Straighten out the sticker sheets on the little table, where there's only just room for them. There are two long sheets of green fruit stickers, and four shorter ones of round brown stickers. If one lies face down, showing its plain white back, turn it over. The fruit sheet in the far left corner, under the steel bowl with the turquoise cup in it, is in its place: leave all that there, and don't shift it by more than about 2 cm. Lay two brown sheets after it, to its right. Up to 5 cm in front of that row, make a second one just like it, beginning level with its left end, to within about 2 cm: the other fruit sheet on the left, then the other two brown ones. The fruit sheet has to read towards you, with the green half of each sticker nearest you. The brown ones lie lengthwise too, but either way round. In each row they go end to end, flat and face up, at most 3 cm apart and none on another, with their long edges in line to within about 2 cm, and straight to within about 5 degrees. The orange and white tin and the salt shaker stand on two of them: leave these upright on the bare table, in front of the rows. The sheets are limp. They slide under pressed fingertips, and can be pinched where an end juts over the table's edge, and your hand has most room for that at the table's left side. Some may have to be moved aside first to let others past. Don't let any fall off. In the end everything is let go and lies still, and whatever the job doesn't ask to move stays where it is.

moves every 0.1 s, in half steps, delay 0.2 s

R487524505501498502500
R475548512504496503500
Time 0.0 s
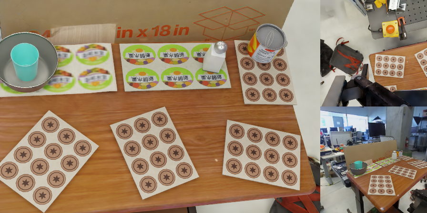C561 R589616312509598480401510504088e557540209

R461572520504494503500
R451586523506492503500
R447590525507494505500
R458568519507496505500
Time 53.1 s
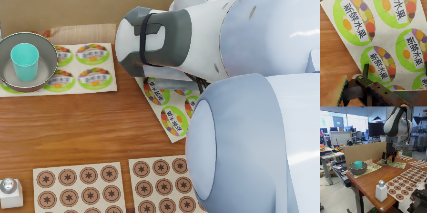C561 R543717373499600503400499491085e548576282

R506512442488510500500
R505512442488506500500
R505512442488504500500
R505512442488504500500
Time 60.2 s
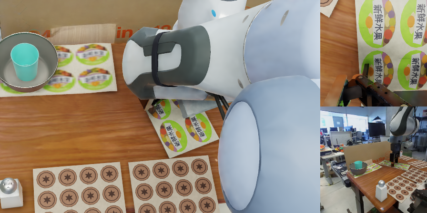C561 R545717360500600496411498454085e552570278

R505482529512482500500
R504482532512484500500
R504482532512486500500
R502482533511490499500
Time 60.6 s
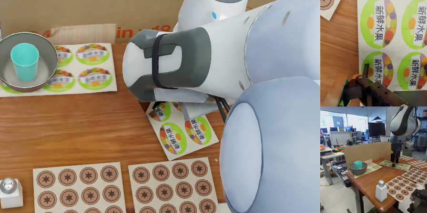C561 R545717358500600495413497451085e552570278

R502482533511490499500
R502482533511492499500
R502482533511492499500
R501482531509492500500
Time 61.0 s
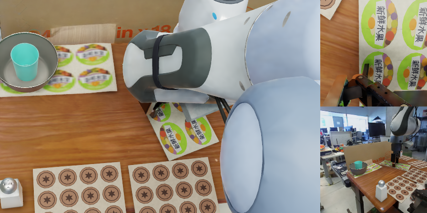C561 R545717358500600496414498450085e552570278

R502484524507494501500
R501486518
R501490513
R499496507
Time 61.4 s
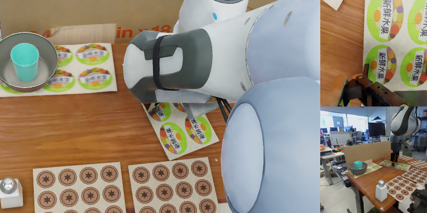C561 R546715361500600499415500447085e552569277

R497500504
hold
hold
hold
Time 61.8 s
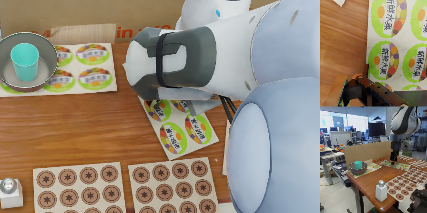C561 R546714363500600501416500446085e553569277

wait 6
R498512492499508498500
R497518486499514498500
R497518486499514498500
R498518492500514500500
R497518499502514499500
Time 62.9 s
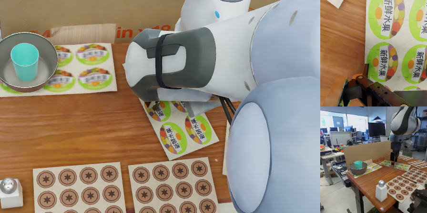C561 R546715362500600500414500448085e553569277

R497516504503514498500
R497514506504514500500
R498518505503512498500
R499524503502510499500
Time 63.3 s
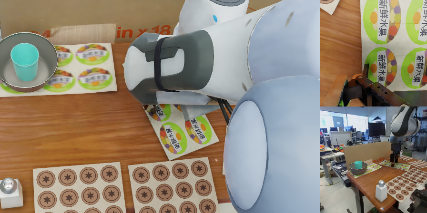C561 R546717361500600499412499452085e553570278

R498526501502508499500
R501528497502506499500
R501528493499506498500
R501528493499506498500
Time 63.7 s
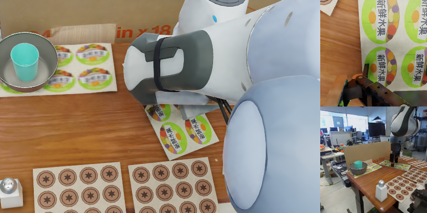C561 R545717361500600499411499454085e552570278

R501528493499506498500
R501528493
R501528493
R501528493
R501528493
R501528493
R501528493
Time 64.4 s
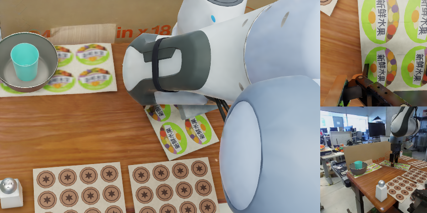C561 R545717361500600499411500455085e552570278

R501528493
R501528493
R501528493
R501528493
R501528493
R499528498501506502500
R497528504502506503500
R498530513501508502500
R498532522501510502500
R501532531500522500500
R505530541500532500500
R511536540499540498500
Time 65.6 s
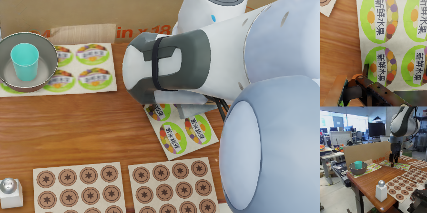C561 R545717362500600499409499459085e552571278

R518540536499546498500
R522544527499548498500
R527546519498550497500
R531546510498550497500
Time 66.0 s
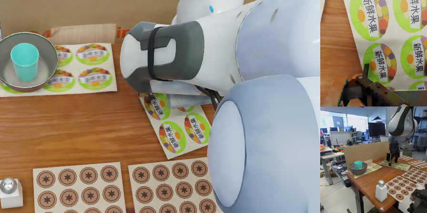C561 R544717365499600498402499479085e550572280

R534548504497550495500
R535548497495552496500
R538548490495552496500
R537548484494554497500
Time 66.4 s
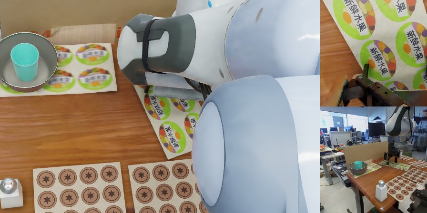C561 R544717367499600500400499500085e548573280

R536548478493554495500
R533550465491554496500
R529550454489554497500
R527546441489554497500
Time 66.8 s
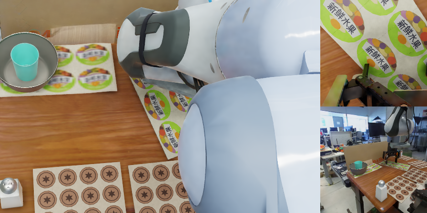C561 R545717370499600501403498524085e546574281

R522542433489556497500
R517536428489556497500
R513532424490554499500
R506526428491548500500
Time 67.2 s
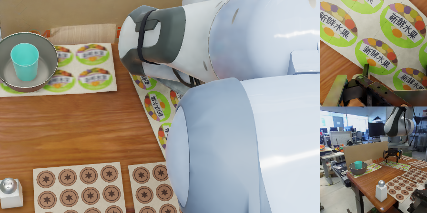C561 R547717371500600502412499548085e544575281

R501522433491540500500
R498522435491528500500
R496522436489518501500
R494524444492512502500
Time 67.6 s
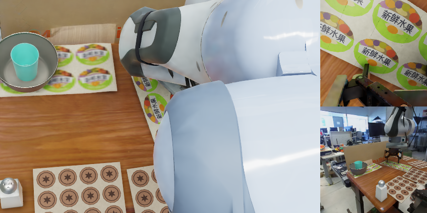C561 R548717370501600503423499564085e542574280

R493526451492508502500
R492528457492506502500
R493528458492504502500
R493528458492504502500
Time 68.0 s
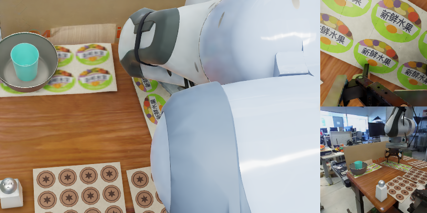C561 R549717369501600503425499566085e541574280

R493528458492504502500
R493528458492504502500
R493528458492504502500
R493528458492504502500
R493528458492504502500
R493528458492504502500
R493528458492504502500
R493528458492504502500
R493528458492504502500
R493528458492504502500
R493528458492504502500
R493528458492504502500
R500500500500500500500
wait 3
R500480500
R500460500
R498458497500492500500
R497456490498482501500
R495456480497468499500
R493456472497458499500
R492460465496452500500
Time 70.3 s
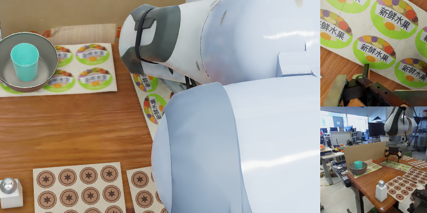C561 R549715371501600504422498563085e542573279

R489462460496448500500
R490466457494446501500
R492470457495446503500
R492472457497446502500
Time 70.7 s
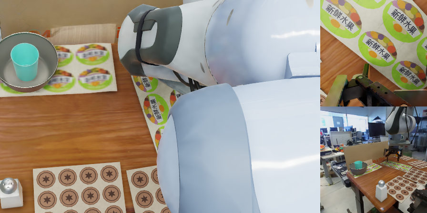C561 R548713369502600503410500543085e542571278

R494474456497446502500
R493474458497444502500
R492476461498444501500
R493480463498444501500
